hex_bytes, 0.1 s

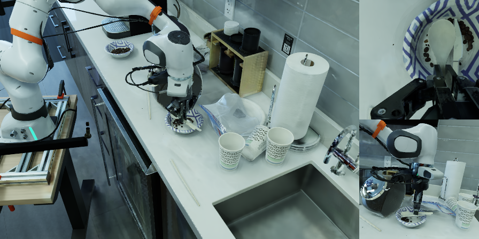R 15 853 1001, 4 100 5, 82 -6 56, 12. Camera 921, 0 65 76, 100 0 0

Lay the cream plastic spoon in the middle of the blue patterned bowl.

80A7FE829800800800FFF
